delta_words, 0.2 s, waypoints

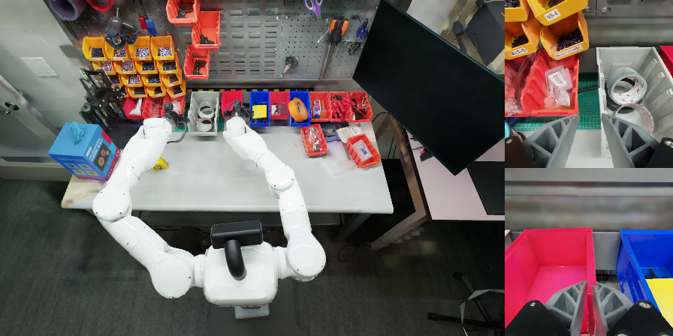R -85 1046 957, 1 43 90, 100 -1 -1, 3. L -368 971 842, 5 60 80, 100 0 -6, 22. Camera 1189, -2 87 50, 100 2 0

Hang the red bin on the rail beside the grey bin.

R right 1 down 1 tipaway 0 open 13 L near 1 tipaway 1 open 1
